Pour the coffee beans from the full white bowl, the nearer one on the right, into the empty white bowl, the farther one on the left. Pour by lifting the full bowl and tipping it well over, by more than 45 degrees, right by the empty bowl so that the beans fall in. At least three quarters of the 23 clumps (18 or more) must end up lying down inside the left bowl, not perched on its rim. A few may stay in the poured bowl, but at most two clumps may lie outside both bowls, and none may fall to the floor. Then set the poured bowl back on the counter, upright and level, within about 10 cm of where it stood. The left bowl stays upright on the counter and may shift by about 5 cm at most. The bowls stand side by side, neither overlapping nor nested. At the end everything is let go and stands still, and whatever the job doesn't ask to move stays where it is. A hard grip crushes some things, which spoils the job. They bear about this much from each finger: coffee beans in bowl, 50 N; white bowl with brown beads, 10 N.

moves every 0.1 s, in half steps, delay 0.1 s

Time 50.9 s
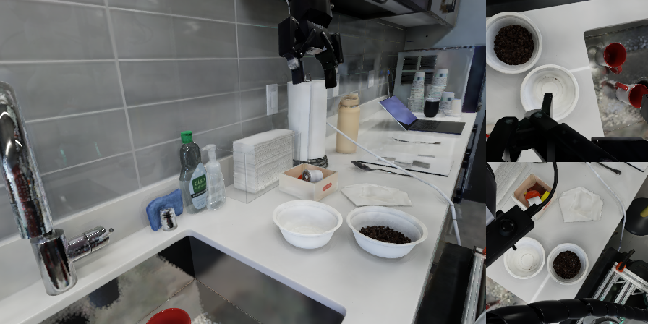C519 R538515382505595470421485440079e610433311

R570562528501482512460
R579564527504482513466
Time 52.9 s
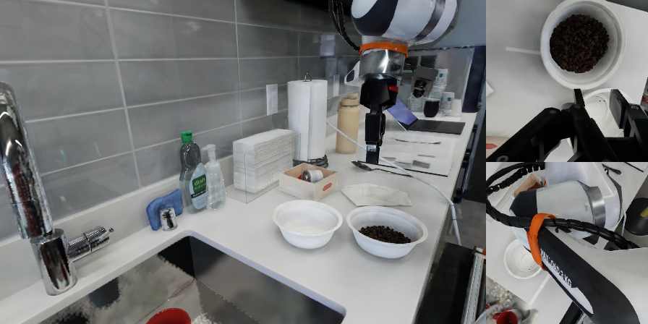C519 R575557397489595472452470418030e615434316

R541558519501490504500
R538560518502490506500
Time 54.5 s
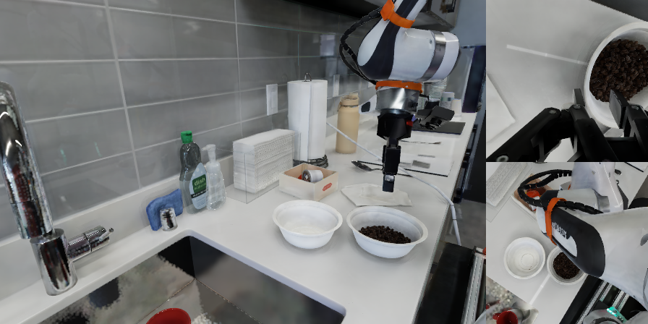C519 R586574400488595472459469414030e606433329

R498500507
R497500505
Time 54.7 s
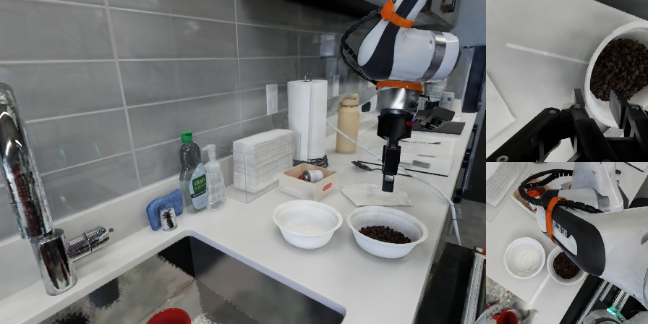C519 R586574401487595472459469414030e606433329

R499500504
hold
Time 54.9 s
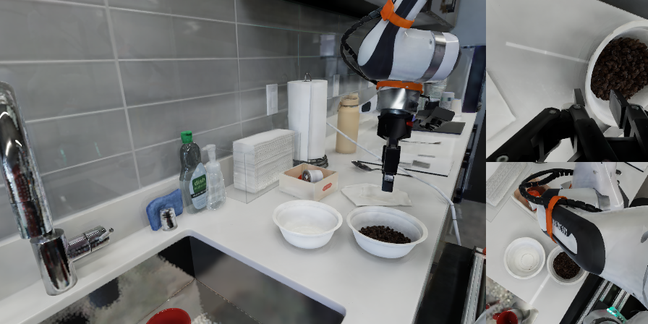C519 R585574401487595472459469414030e606434330

hold
hold
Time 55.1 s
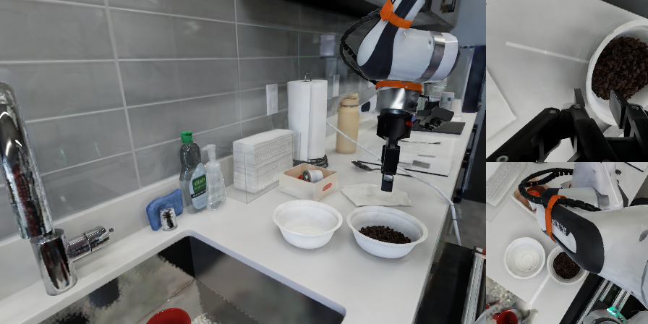C519 R585574401487595472459469414030e606434330

hold
hold
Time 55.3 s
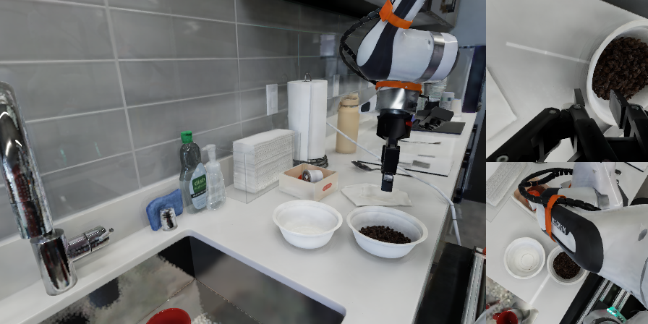C519 R586574401487595472459469414030e605434330

hold
R500512494
R502524491
R500542485
R498556480
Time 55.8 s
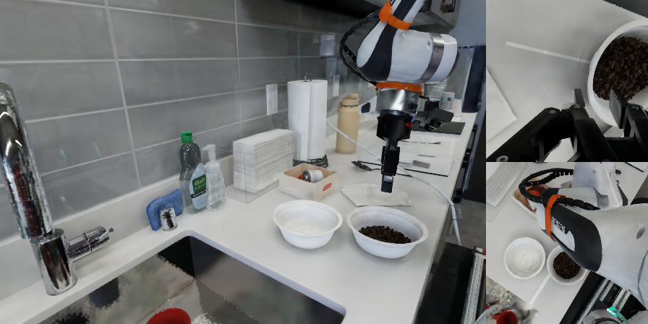C519 R585575401487595472459469414030e605434331

R495562476
R495566476
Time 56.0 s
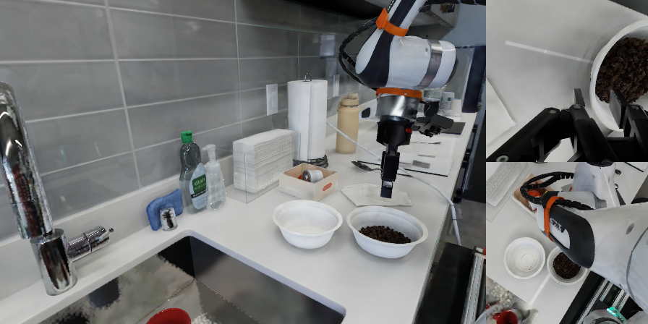C519 R585579400486595472459469414030e603434333

R496562478500498500483
R496558478499498498483
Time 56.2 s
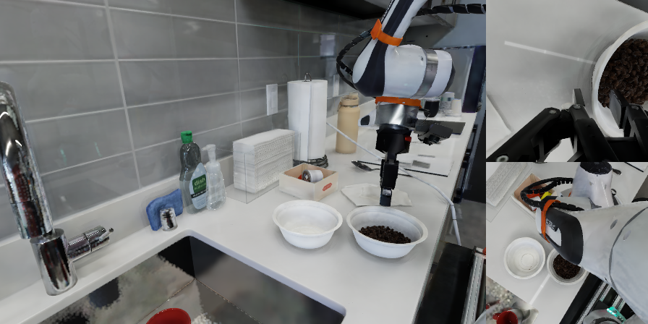C519 R584583399486595472459469414028e600434336

R498552480499498498486
R496544480
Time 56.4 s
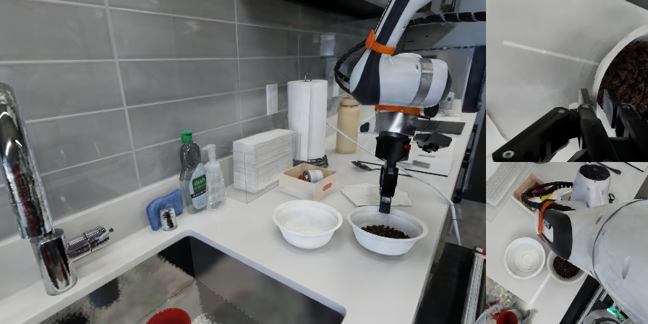C519 R584588398486595472460469414012e596435340

R498532484
R496528485498500501500
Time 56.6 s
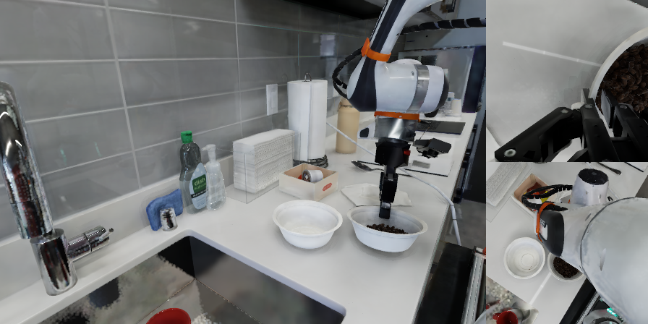C519 R584590397486595472460469414013e594436341

R495530483494500502500
R496530480
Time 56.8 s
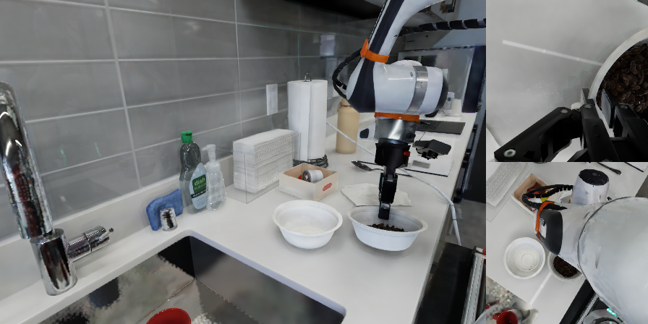C519 R583590398485595472460468414013e594436342

R500532477493498498500
R499534475491498496500
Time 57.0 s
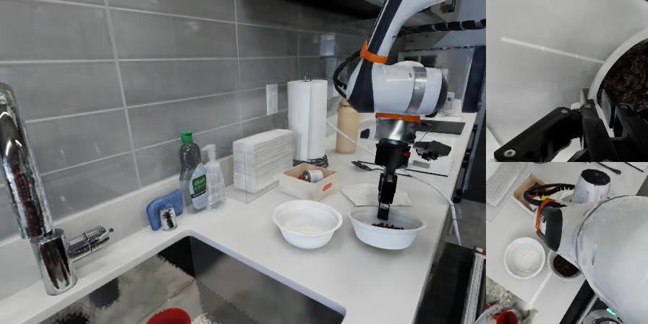C519 R583591398484595472460468414013e593436342

R498536471489498497500
R498538470487498498500
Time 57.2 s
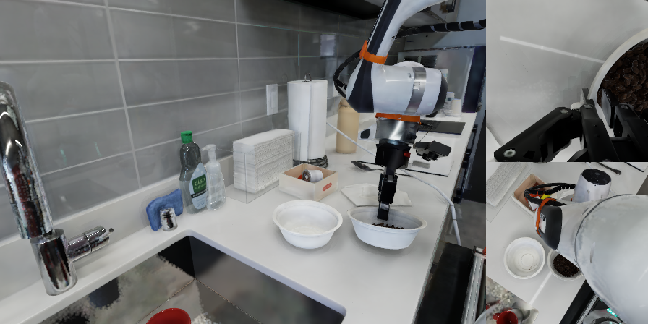C519 R583591398483594471461467414013e593437343

R494536464479498500500
R492534459474498503500
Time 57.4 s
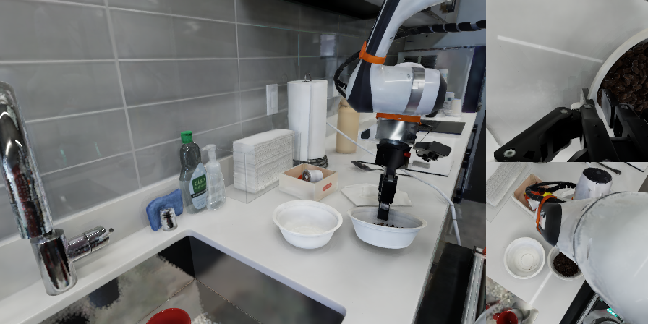C519 R583591398482594470461465415013e592437344

R492534459477498500500
R492534459481498499500
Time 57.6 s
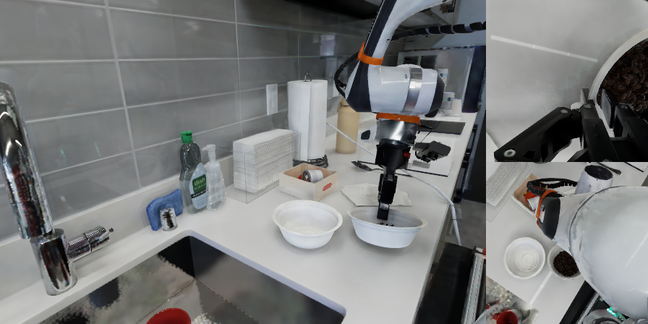C519 R583591398480592466462461416013e590438346

R495532460486498496500
R497530461489498497500
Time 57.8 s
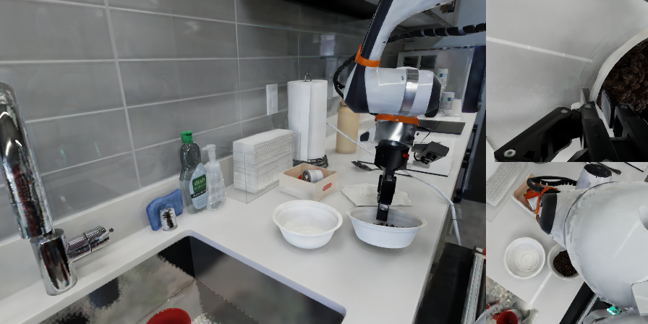C519 R583592397480591464462459417013e589438347

R500522471491498498500
R501512483
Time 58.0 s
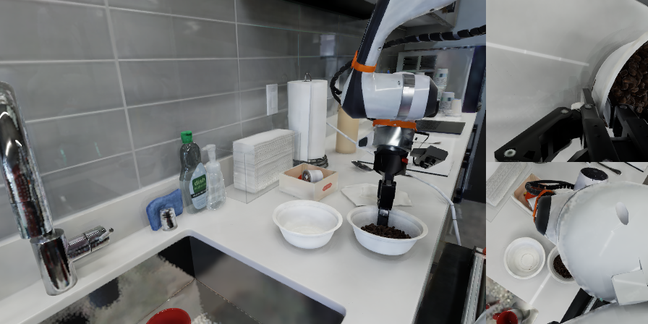C519 R582594394481591462462458418013e587439349

R501504489
R501498496
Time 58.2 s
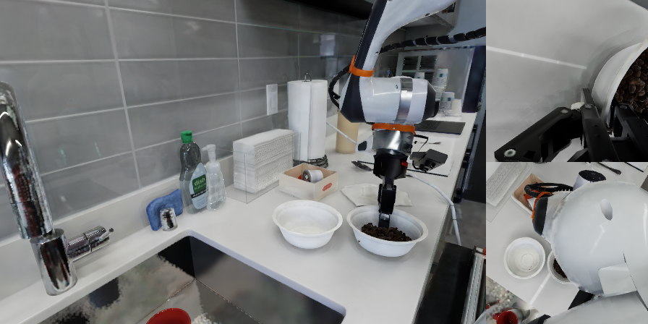C519 R582596393482590460462456418013e586440350

R499494498
R498494499
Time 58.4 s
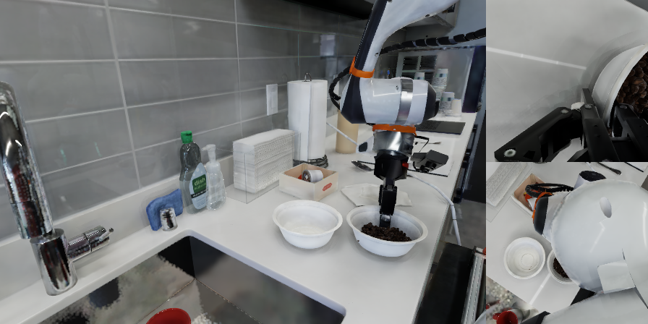C519 R583596393482590460462456419013e586440350

R496494499
R496494499
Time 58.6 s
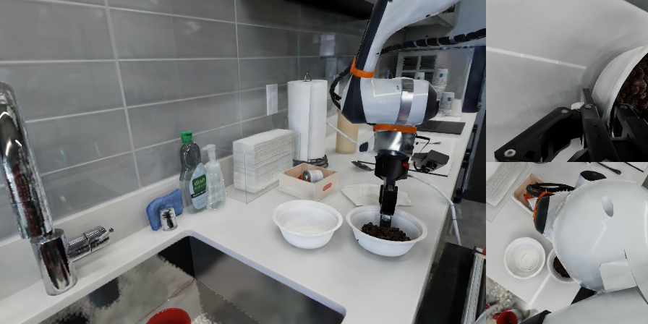C519 R583596393482590460462456419013e586440350

R496494499
R496494499
R496494499
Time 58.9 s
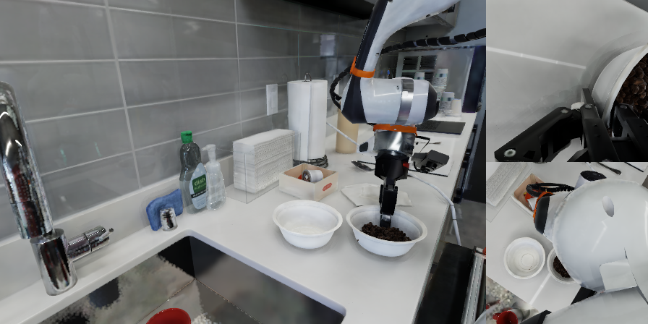C519 R583596393482590460462456419013e586440350

R498494501
R498496499
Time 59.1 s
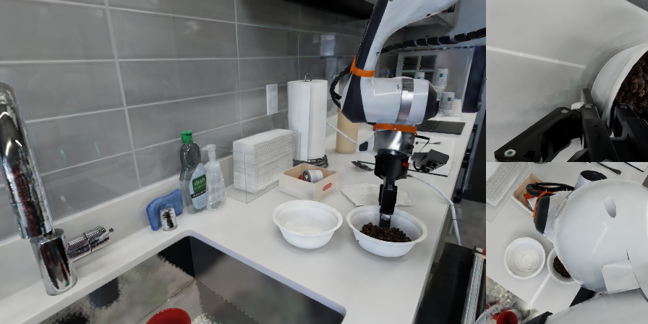C519 R582595393481590460462456419013e586440350

hold
hold
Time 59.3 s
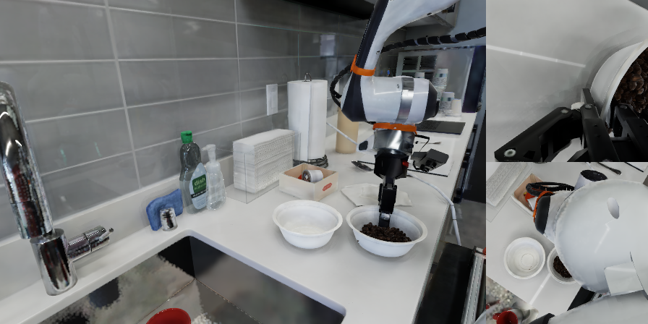C519 R582595393481590460462456418013e587440350

hold
hold
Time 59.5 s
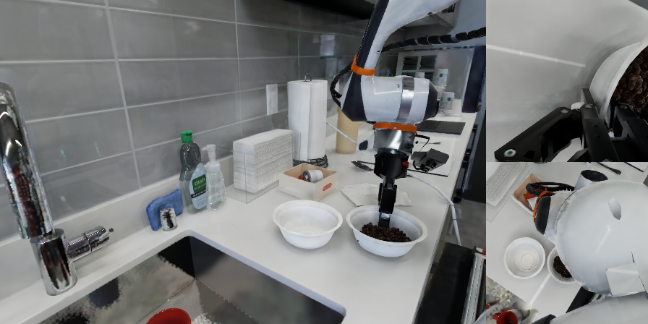C519 R582595393481590460462456419013e587440350

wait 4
R502500501499500498494
R502500501499500498494
R502500501499500498495
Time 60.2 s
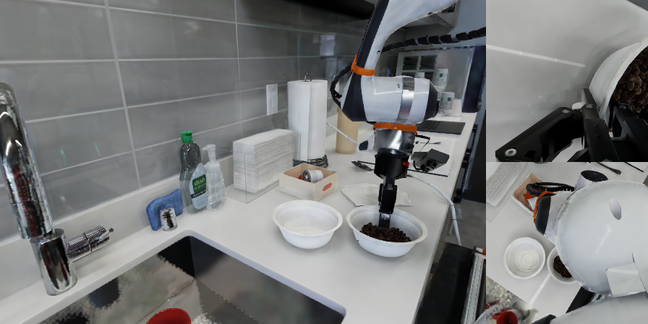C519 R582595393481590460462456419007e587440350

hold
hold
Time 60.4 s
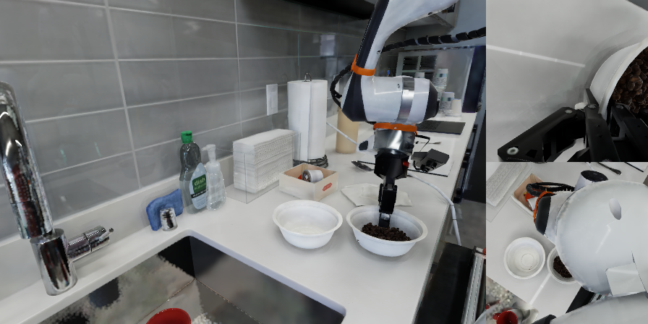C519 R582595393481590460462456419007e587440350

hold
hold
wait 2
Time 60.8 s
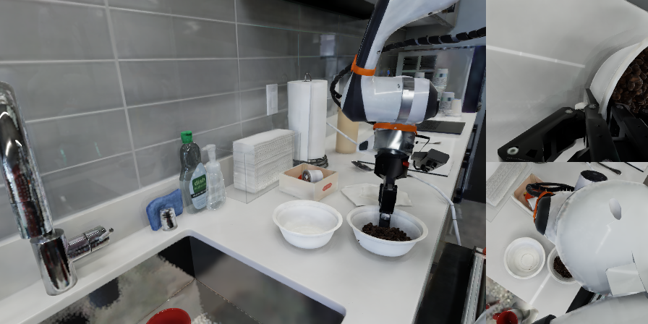C519 R582595393481590460462456419007e587440350

hold
R501492502
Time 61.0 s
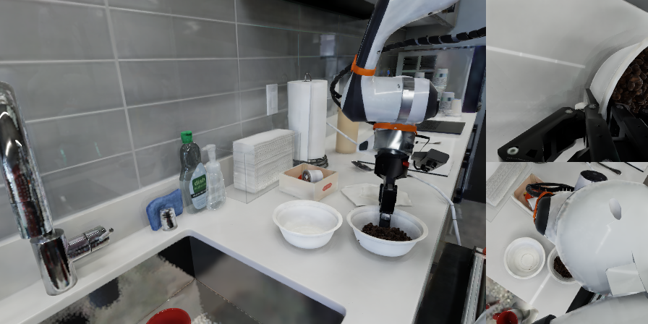C519 R582595393481590460462456419007e587440350

R499482502
R495460505
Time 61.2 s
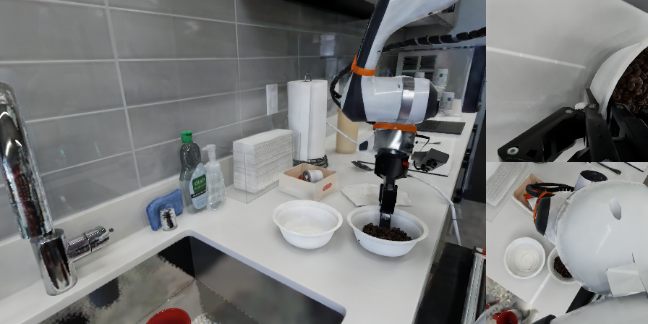C519 R583595393482590460462456419007e587440349

R490440509
R478414525506502500500
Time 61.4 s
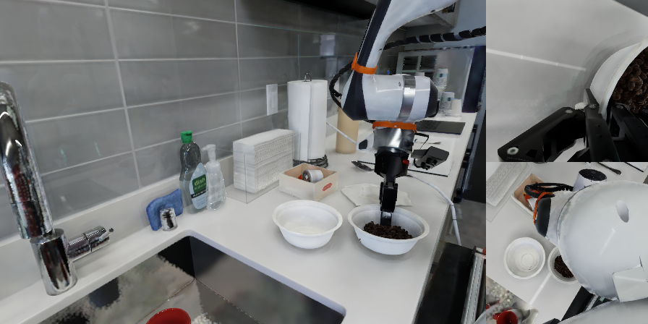C519 R583593393483590459462456419007e588439348

R465398539511502501500
R451394554518502497500
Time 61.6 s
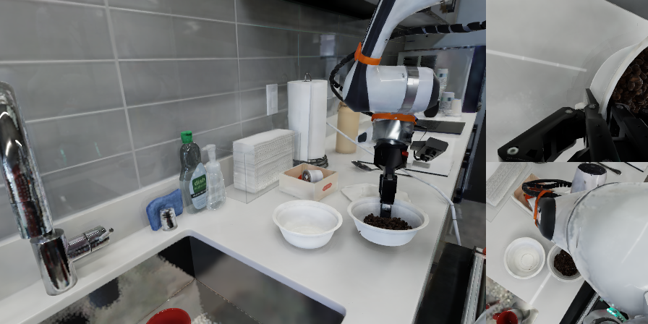C519 R583588395484590460461457418007e592437344

R441396563524500495500
R432408569531500491500
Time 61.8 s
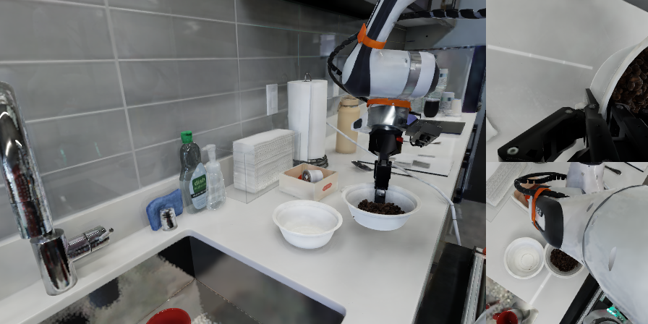C519 R580581400486593465460462416007e596435339

R425418573534500488500
R423436574534500488500
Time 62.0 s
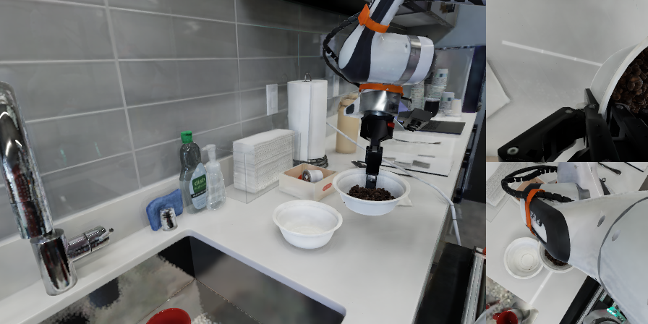C519 R575572407489596474459472413007e601434333

R425452573534498488500
R438468561528498490500
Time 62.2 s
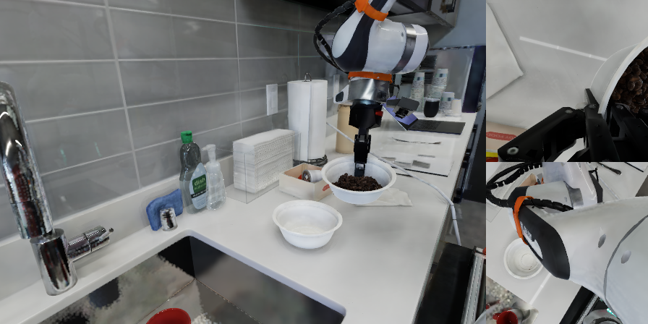C519 R571568411492598481458479412007e602433331

R442480558526498488500
R446488553524500489500
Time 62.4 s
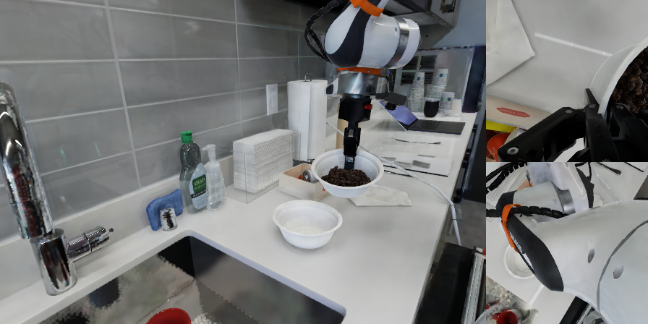C519 R567565415495599488458487410007e602433330

R448492550522498490500
R452496545519498493500
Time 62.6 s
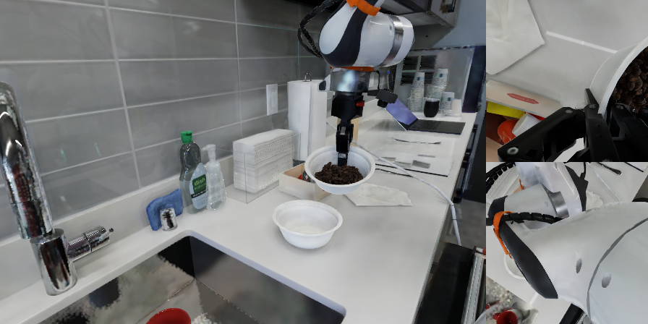C519 R564564419497600494457493410007e601433330

R462502536513498494500
R468506534511498495500
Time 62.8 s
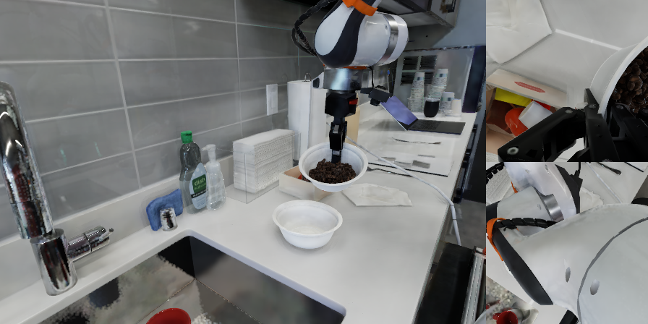C519 R561562422499600499457499410007e600433330

R471510531509498495500
R471510529507498496500
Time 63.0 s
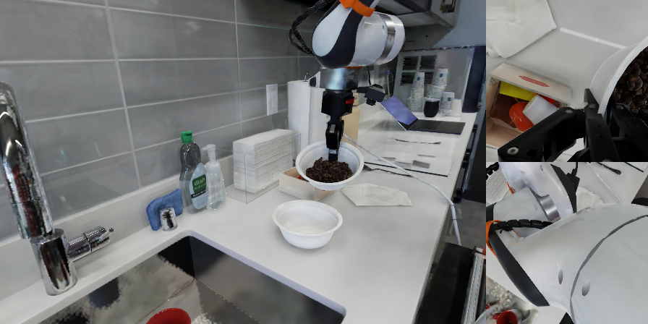C519 R560562423500600501457501410007e599433330

R470512527507498496500
R470512525507498496500
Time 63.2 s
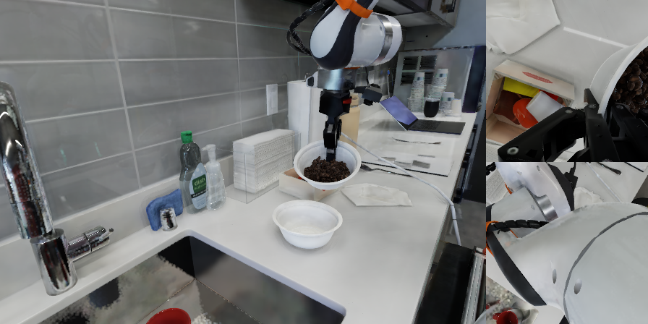C519 R559562424500600502457502410007e599433331

R470512525507498496500
R471512523507498496500
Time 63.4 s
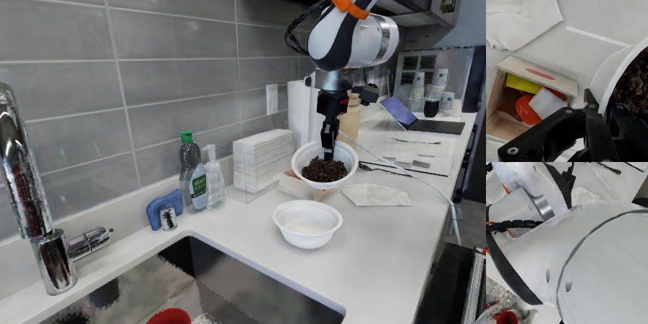C519 R558562425501600504457504410007e598433331

R474510520505498496500
R480510516
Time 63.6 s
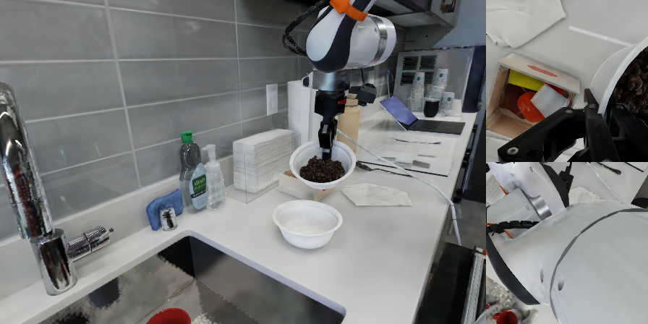C519 R557562426502600505457505410007e597434332

R483510513
R484510511
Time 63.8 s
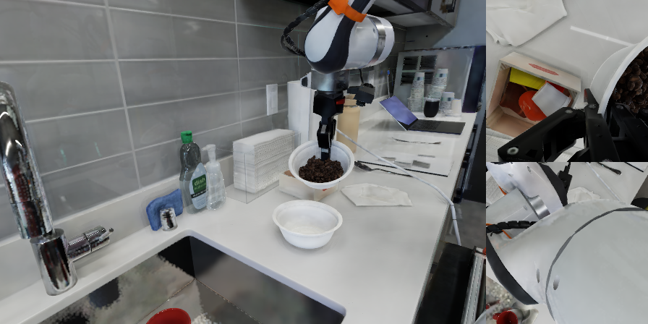C519 R557562427502600506457506410007e597434332

R484510509
R484510509
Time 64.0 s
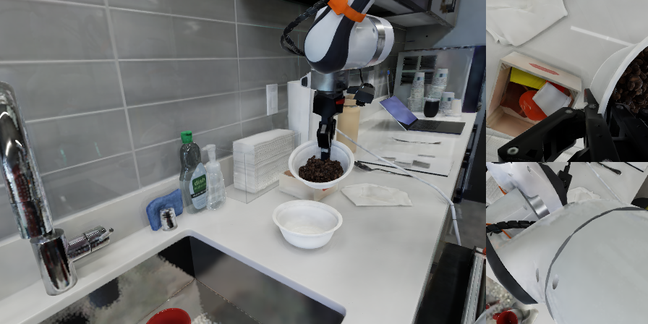C519 R556562427502600506457506410007e596434332

R486510508
R489508505
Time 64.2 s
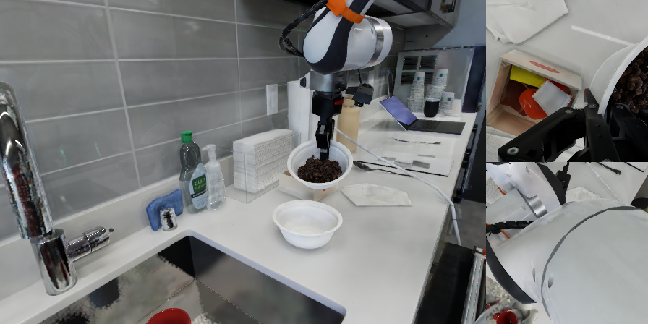C519 R556562428503600506457507410006e596434333

R495506504
hold
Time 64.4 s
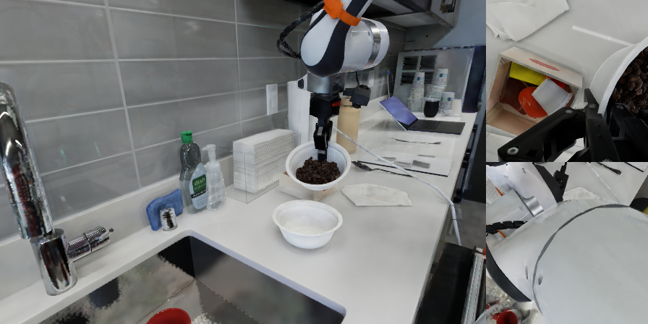C519 R555564428503600507458507410006e594434334

hold
hold
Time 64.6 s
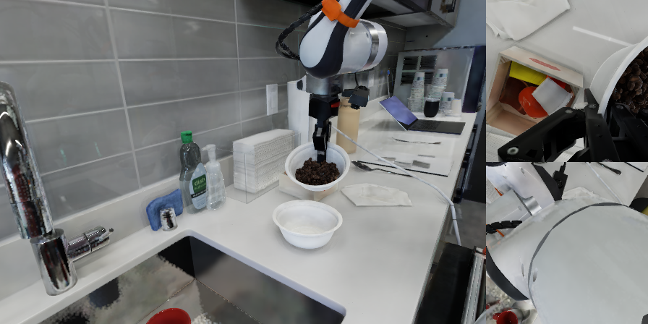C519 R555564428503600507458507410006e594434334

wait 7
R499490496508500498500
R498484492517500493500
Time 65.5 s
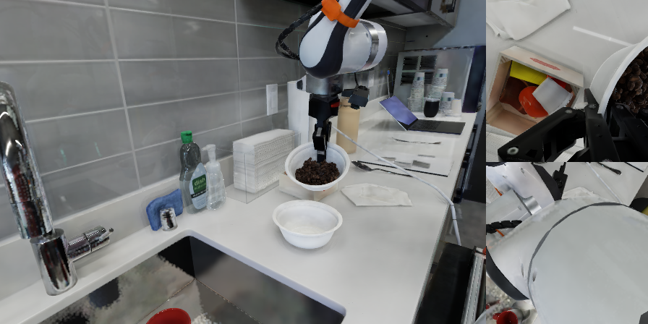C519 R554564429503600507458508410006e594434334

R496476485529498485500
R493472475539498483500
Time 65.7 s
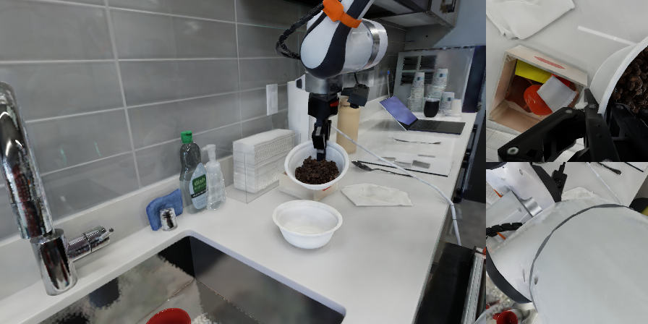C519 R554562430507599513458515411006e595434333

R490468465544498481500
R493468460546498480500
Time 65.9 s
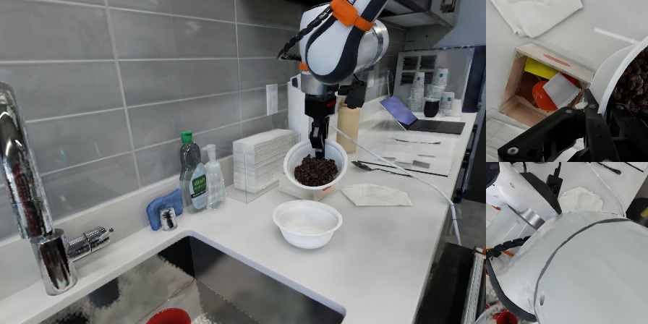C519 R553560428513596524459527413006e597433330

R495470460547498482500
R495472460545498483500
